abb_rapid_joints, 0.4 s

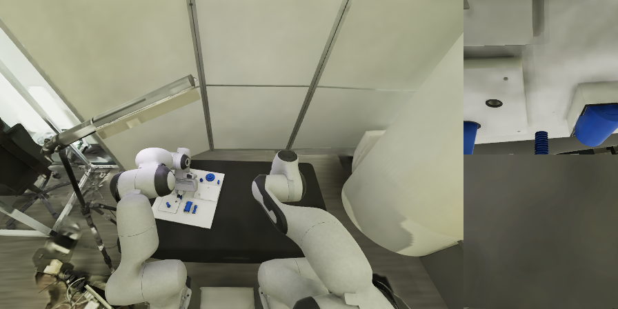R joints 1 -38 1 -159 1 121 45, 332 -240 307, 1 0 -100, 2 -100 0, 78. L joints 8 42 -10 -100 11 91 51, 471 263 69, -76 10 -65, -20 -98 8, 12. Camera -121 -32 1116, 66 -2 -75, -3 -100 0
T_ROB_R: MoveAbsJ [1.0,-38.3,1.0,-158.7,0.6,121.1,45.3], vmax, fine, tool0;
T_ROB_R: g_MoveTo 77.7;
T_ROB_L: MoveAbsJ [8.0,41.8,-9.8,-100.4,10.6,91.4,50.7], vmax, fine, tool0;
T_ROB_L: g_MoveTo 11.6;

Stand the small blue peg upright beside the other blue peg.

T_ROB_R: g_MoveTo 78.0;
T_ROB_L: MoveAbsJ [7.2,50.0,-6.9,-91.7,13.8,83.3,52.3], vmax, fine, tool0;
T_ROB_L: g_MoveTo 0.0;
